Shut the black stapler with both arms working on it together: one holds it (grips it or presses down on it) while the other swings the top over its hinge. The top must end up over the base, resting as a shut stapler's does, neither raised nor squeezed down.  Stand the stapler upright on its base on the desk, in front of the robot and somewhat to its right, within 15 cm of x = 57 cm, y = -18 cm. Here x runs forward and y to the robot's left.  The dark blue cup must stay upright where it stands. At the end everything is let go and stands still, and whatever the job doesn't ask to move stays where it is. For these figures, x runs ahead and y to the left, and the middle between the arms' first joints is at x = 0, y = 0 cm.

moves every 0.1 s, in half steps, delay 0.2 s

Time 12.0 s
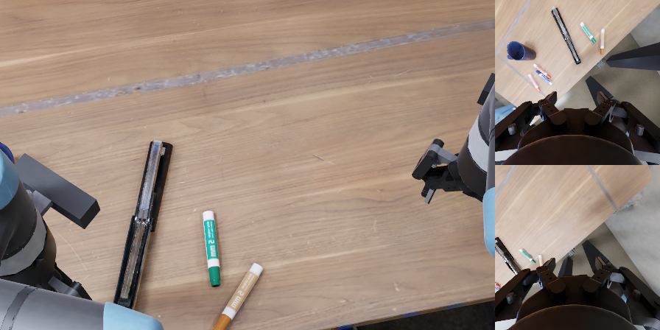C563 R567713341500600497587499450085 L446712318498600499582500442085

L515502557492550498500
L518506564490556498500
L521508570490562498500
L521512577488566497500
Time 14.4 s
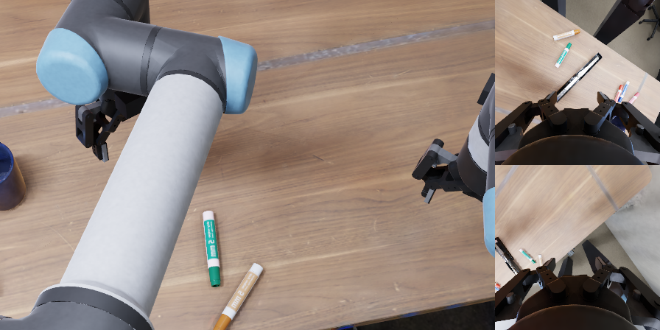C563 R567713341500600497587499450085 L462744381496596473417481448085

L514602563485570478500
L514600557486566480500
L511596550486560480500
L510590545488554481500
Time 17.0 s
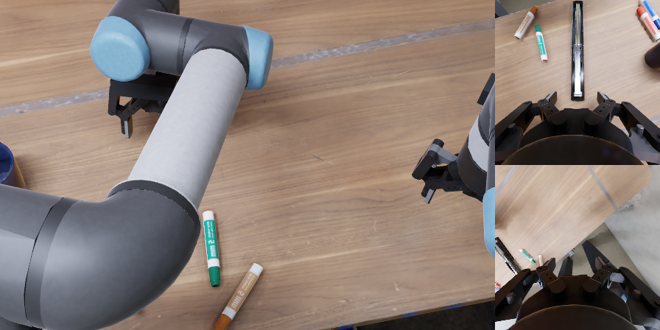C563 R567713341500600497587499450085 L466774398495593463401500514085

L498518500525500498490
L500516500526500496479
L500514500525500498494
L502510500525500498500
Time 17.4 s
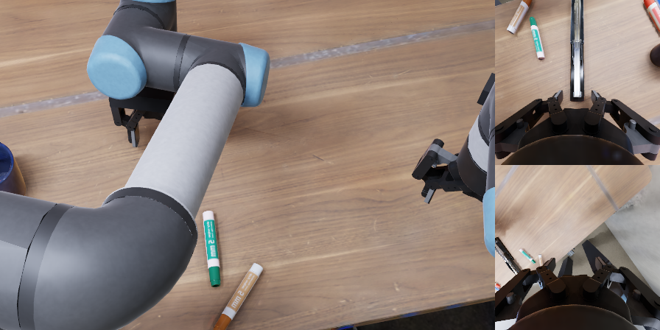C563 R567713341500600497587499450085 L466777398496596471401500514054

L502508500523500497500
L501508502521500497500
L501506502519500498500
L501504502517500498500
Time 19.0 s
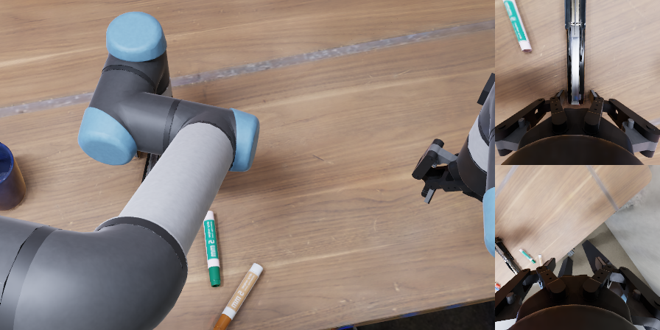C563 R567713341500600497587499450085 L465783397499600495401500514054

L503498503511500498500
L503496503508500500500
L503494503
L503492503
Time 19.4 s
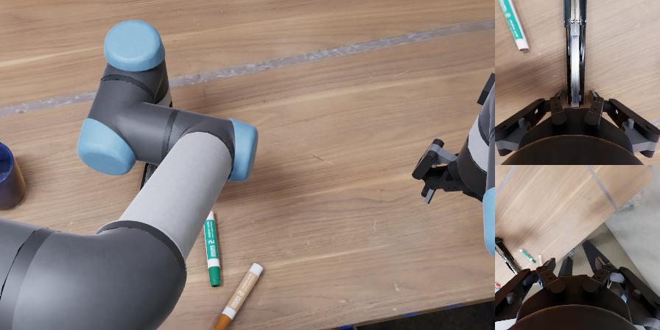C563 R567713341500600497587499450085 L465784397500600498401500514054

L503492503
L503492503
L501494502
L501496502
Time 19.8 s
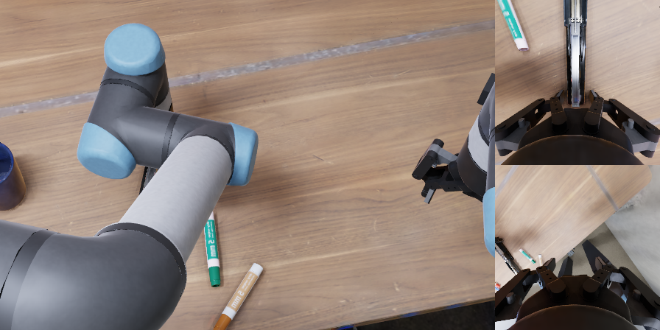C563 R567713341500600497587499450085 L465783397500600500401500514054

hold
hold
hold
hold
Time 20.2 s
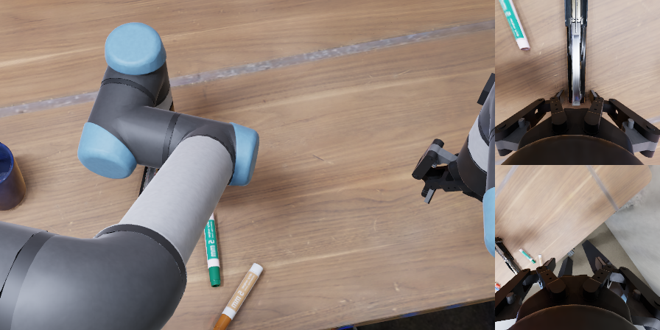C563 R567713341500600497587499450085 L466783397500600500401500514054

L500502500
L500504500
L500506500
L498508500
L498510500
L498512500
L500514500
L498514500
L499514498
L499516498
L499516498
L499516498
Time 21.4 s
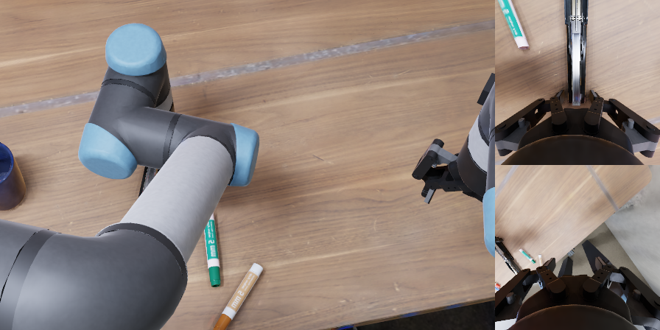C563 R567713341500600497587499450085 L466784398500600500401500514054

L499516498
L499516496
L500500500
hold
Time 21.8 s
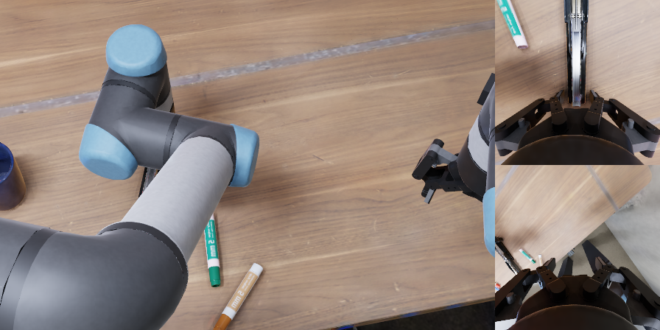C563 R567713341500600497587499450085 L466784398500600500401500514054

L500498498
L499498498
hold
L500494500
L500490500
L500490500
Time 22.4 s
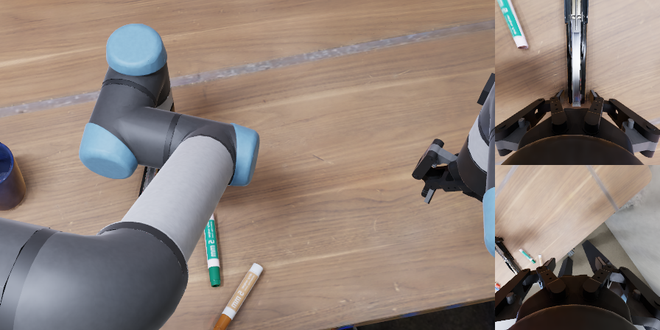C563 R567713341500600497587499450085 L466784398500600500401500514054

L500492500
L500494500
L500496500
hold
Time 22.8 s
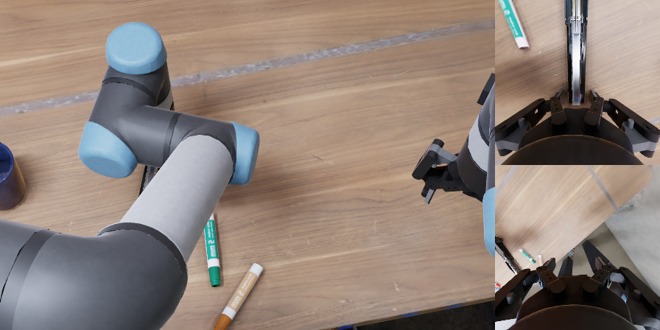C563 R567713341500600497587499450085 L466783397500600500401500514054

hold
hold
hold
hold
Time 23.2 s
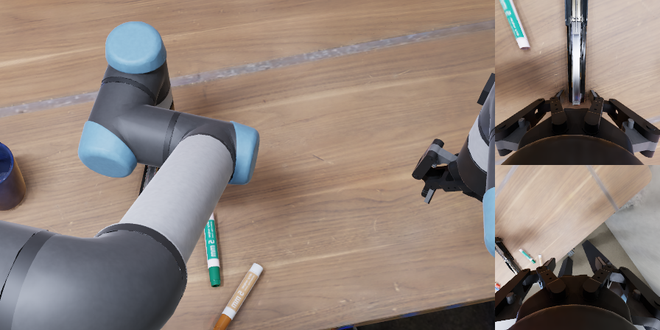C563 R567713341500600497587499450085 L466783398500600500401500514054

L500500500502500500460
L500500500502500500460
L500500500502500500460
hold
L500502500500500500460
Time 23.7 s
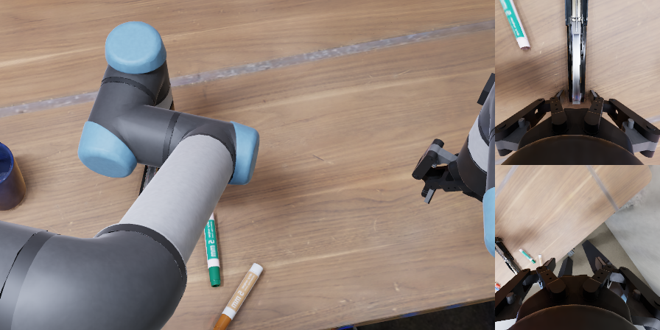C563 R567713341500600497587499450085 L466782398500600501401500514040

L500502500500500500465
L500502500500500500464
L500502500500500500464
hold
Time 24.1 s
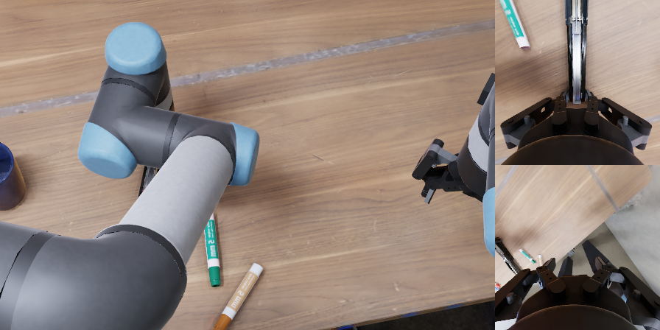C563 R567713341500600497587499450085 L466782398500600501401500514036

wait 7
R501510504502494499460 L500490498
R504520507507486497460 L500478498
R506530512510480494460 L500466498
R507534514512478494490 L500456500
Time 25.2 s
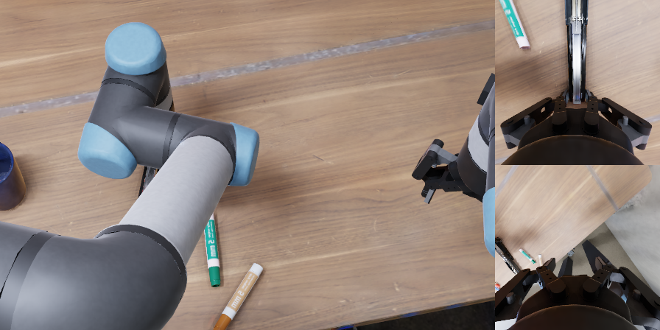C563 R567714341500600497587499451085 L466782398500600501401500514036

R509538516514474493460 L503452503496498499490
R508540518516472493460 L505452505494496501490
R508542518516470493460 L509452506492494500490
R507538516515474495460 L509458506492494500490
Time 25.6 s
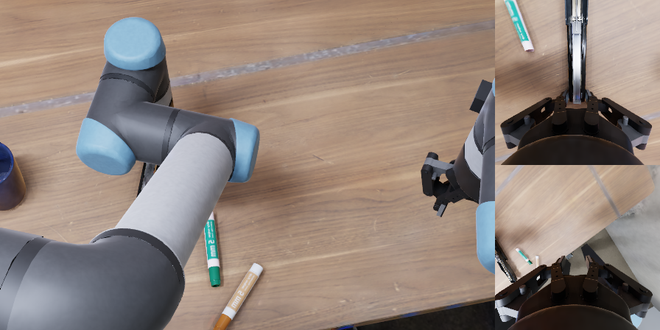C563 R568718343502600502591499459045 L466779397499600499401500514036

R507538516515474495463 L514464509492492500490
R506538518515474495477 L520470511492490500490
R508540518515472495491 L524474512492488500490
R506536518515474495495 L524480512492488500490
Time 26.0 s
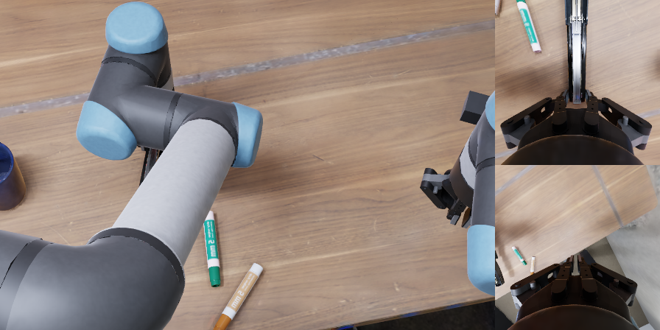C563 R568723345504600509595499470005 L467775398499600495401500511036

R506538518515474497500 L528486513490484500490
R506538518515474497500 L532490514490482500490
R508540520517472498500 L536494514490478500490
R506536518515476497499 L532494512490480500490
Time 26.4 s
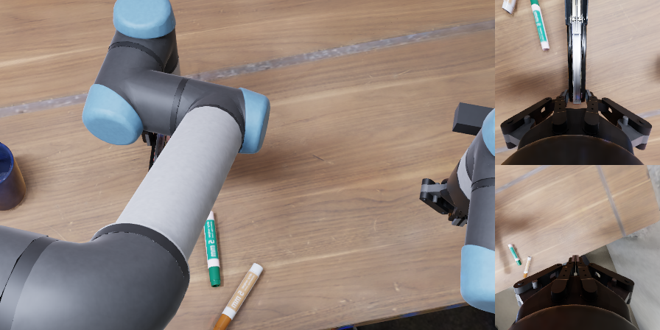C563 R569729347504599516598499482001 L470773399499600491400500504036

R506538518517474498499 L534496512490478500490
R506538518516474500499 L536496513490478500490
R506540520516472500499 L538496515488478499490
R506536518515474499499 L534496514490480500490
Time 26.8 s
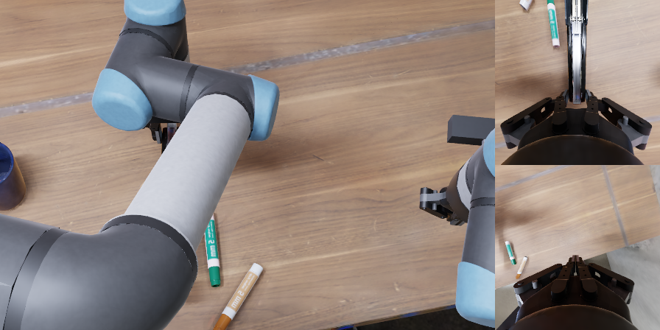C563 R570733349503598521600499491001 L473773400500599487400500496036

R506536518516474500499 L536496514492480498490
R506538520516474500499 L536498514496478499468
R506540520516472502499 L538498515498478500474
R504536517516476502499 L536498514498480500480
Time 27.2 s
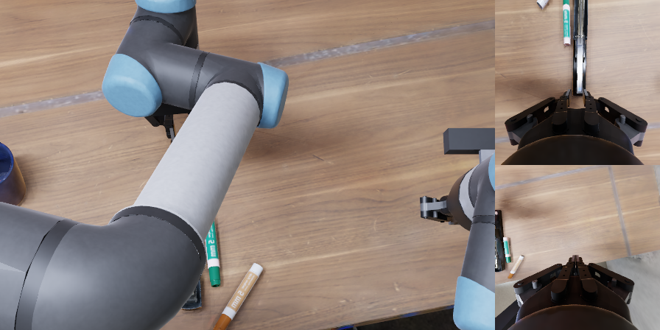C563 R571737351500596528600499503001 L478772401502599483401499487020

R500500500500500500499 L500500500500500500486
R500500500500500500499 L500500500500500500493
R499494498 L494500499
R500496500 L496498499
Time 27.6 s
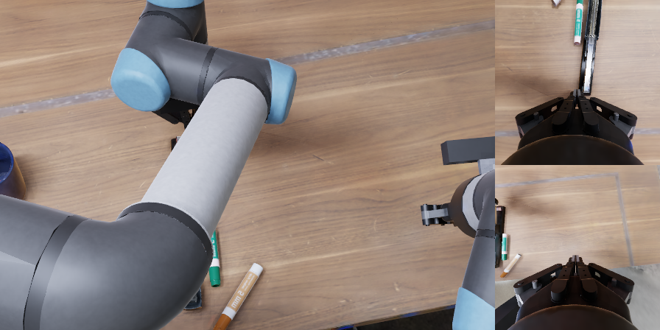C563 R571740352498595531600500509001 L480773402502599483402499482001

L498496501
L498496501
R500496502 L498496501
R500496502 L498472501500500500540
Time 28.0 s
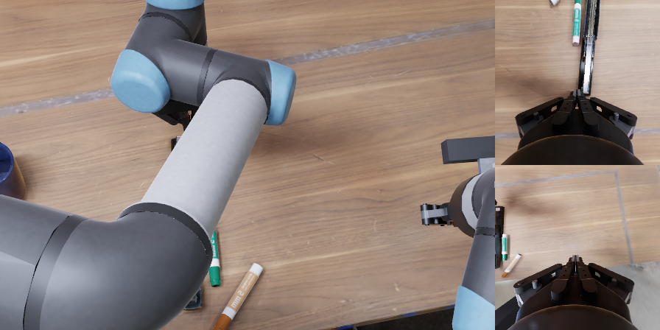C563 R571740352498595531600500508001 L480773402502599483401499483001

L498446501500500500540
L494448501496500499540
L490458500492502498540
L487474501488502497540
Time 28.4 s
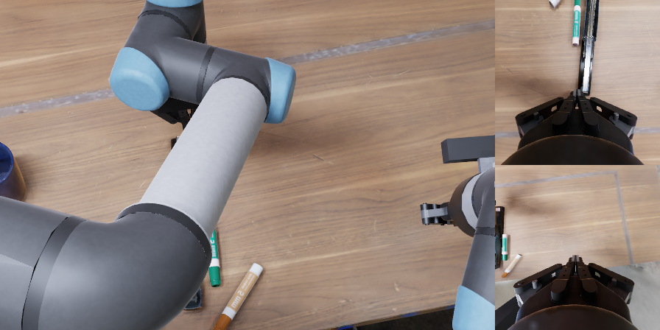C563 R571740352498595531600500508001 L480770402502598483401499483010

L485486501486502497529
L485494501486502497514
L488500499486502497513
L490502500488502497508
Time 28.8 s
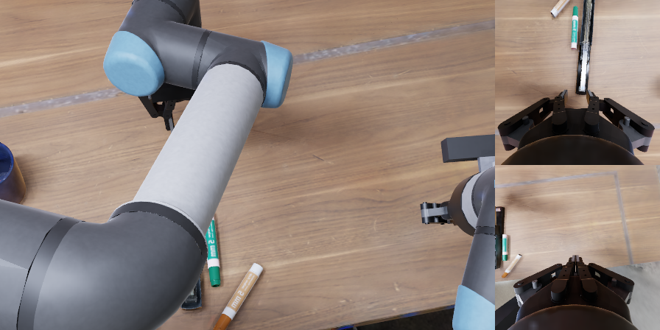C563 R571740352498595531600499508001 L478767402503598478401499484046

L490504500488502497500
L492504500490502498500
L492504500490502498500
L492504500490502498500
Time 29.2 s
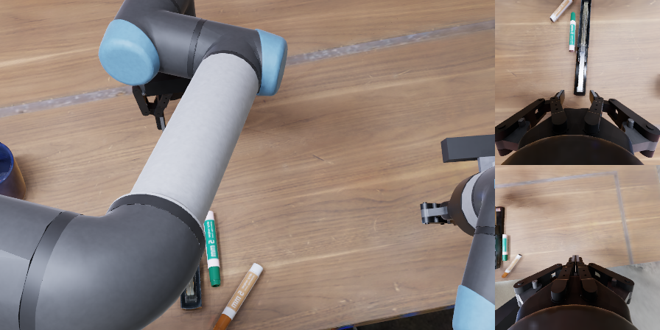C563 R571740352498595531600499508001 L477767402504596473401500485054

L492506500490502498500
L492506500490502498500
L492506500490502498500
L492506500490502498500
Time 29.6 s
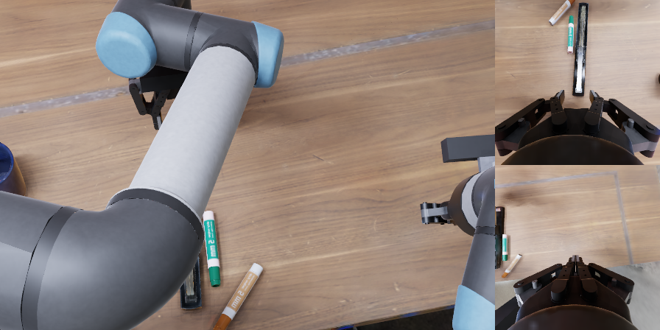C563 R571740352498595531600499508001 L476767402504595470401500486054

L494504501492502498500
L494504501492502498500
L494504501492502498500
L494504501492500498500
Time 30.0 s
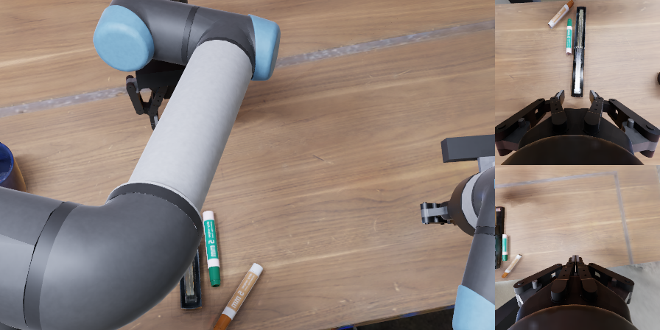C563 R571740352498595531600499508001 L475767402505594467401500487054

L494504501492500498500
L496504501
L498504501
L500504502
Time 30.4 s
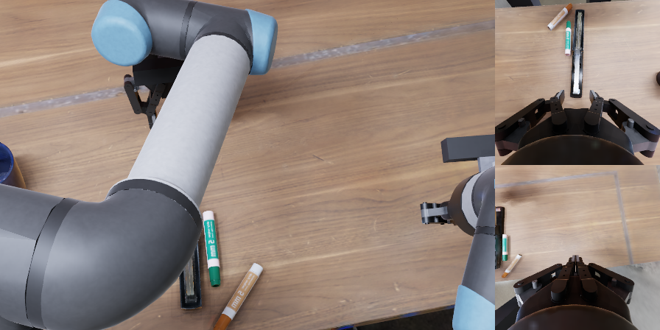C563 R571740352498595531600499508001 L474767402505593464401500487054

hold
hold
hold
hold
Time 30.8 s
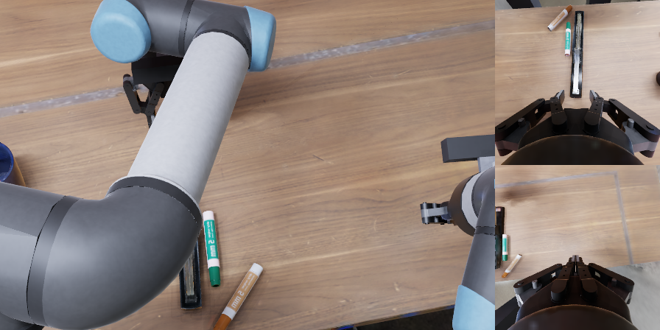C563 R571740352498595531600499508001 L474768402505593463401500487054

hold
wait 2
L500510498510502502500
L501522496518502502500
L501528494524504503500
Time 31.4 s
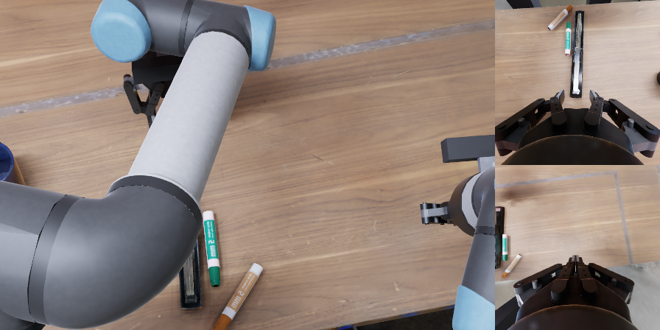C563 R571740352498595531600499508001 L474768402505593463401501487054

L503530495526504504500
L504528493526504504500
L505526495526502504500
L505524495524502503500
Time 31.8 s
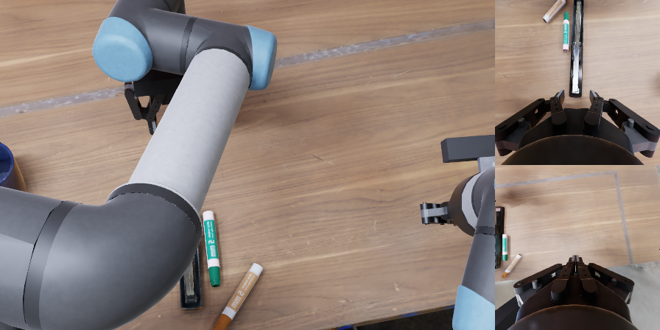C563 R571740352498595531600499508001 L474772401504596471401500488054

L505522495522502503500
L505520495520502503500
L503516495520502503500
L503512495516502502500
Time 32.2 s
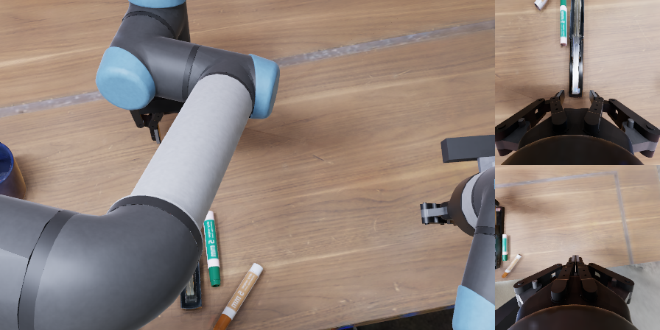C563 R571740352498595531600499508001 L474776401502598481401500489054

L503510497514502501500
L503510497514502501500
L503508497512502501500
L503508497512502501500
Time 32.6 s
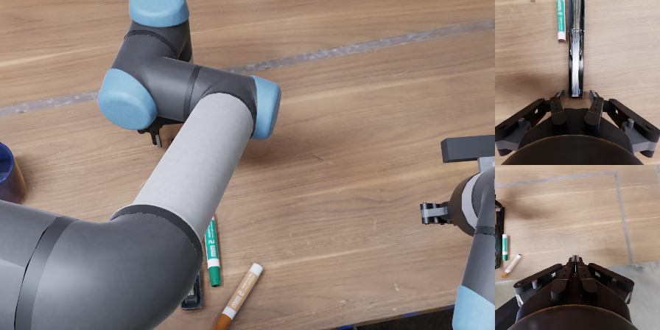C563 R571740352498595531600499508001 L474778401501599487401500490054

L503506497510502500500
L505506497510502502500
L505504497510502502500
L504504499508500502500
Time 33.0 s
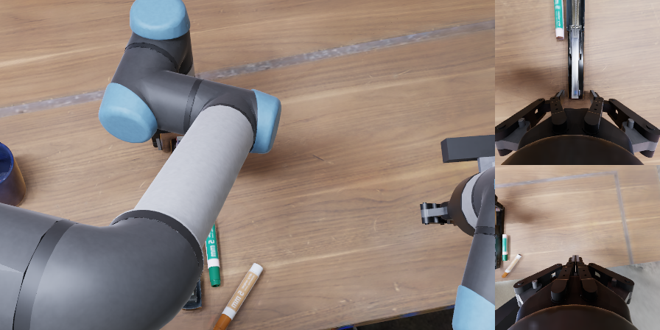C563 R571740352498595531600499508001 L474780400501600491400500491054

L502502499508500502500
L502502499508500500500
L502502499508500500500
L503502497508502500500
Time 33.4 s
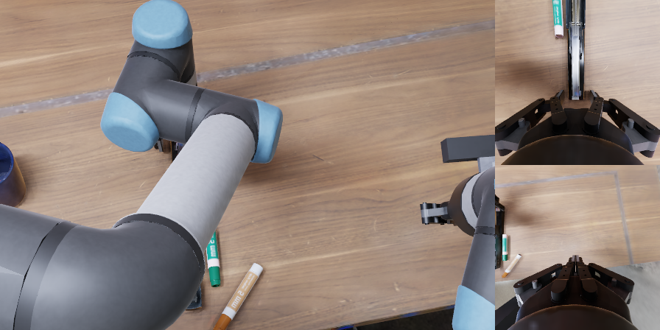C563 R571740352498595531600499508001 L475781400500600494400500491054

L503502497508502502500
L503502497508502502500
L503502497508502502500
L502502499508500502500
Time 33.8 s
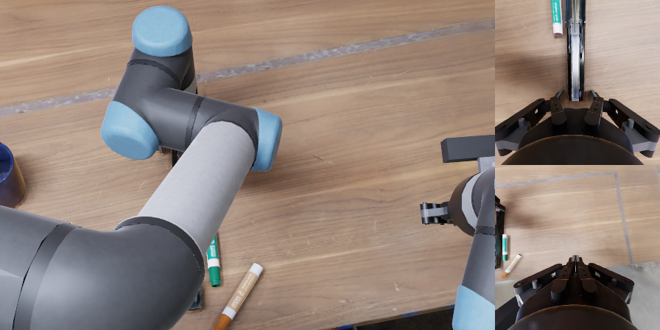C563 R571740352498595531600499508001 L475782400500600497400500491054

L502502499506500501500
hold
hold
L502496499
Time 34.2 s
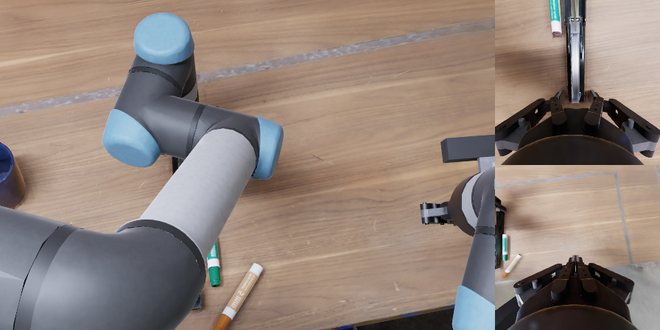C563 R571740352498595531600499508001 L475783400500600499400500491054

L502494499
L502494499
L502496499
hold
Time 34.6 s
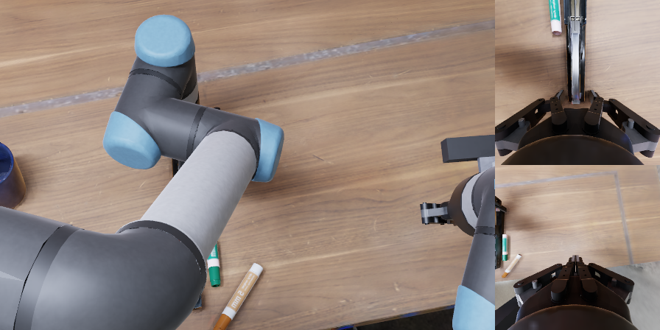C563 R571740352498595531600499508001 L475783400499600500400499491054

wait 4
L500502502
L500504502
L500506502
L500508500
L500510500
L500512500
L498514500
L498514500
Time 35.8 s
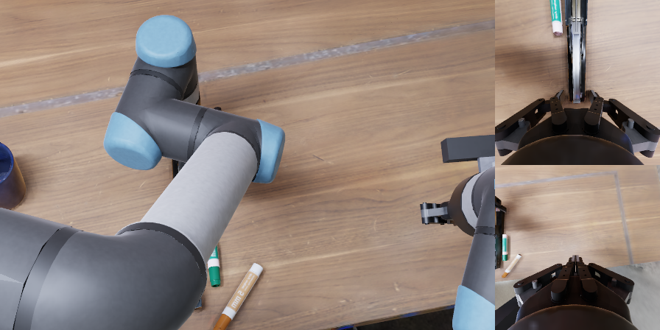C563 R571740352498595531600499508001 L475782400499600500400500491054

L498514500
L499514498
L499514498
L499516498
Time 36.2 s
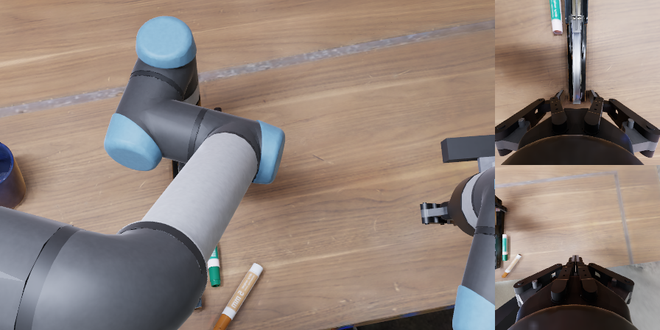C563 R571740352498595531600499508001 L475783400500600501400500491054

L499514498
L499514498
L499516498
L499516498
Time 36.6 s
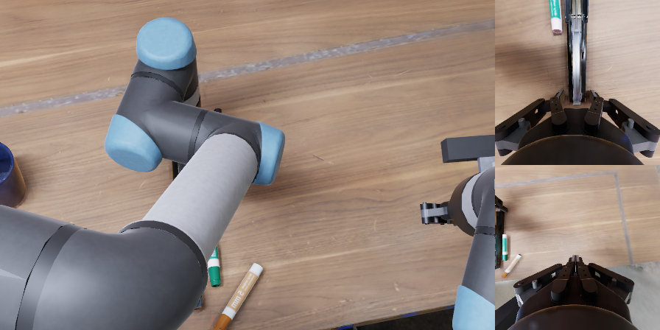C563 R571740352498595531600499508001 L475784400500600501400500491054

L499516498
L499514498
L500500500
hold
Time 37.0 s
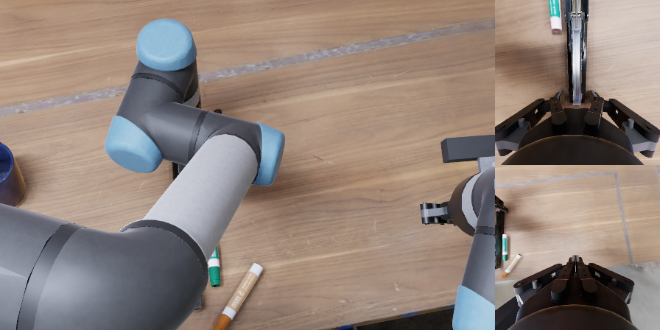C563 R571740352498595531600499508001 L475784400500600501400500491054

L500498500
hold
L500496500
L500492500
L500492500
L500492500
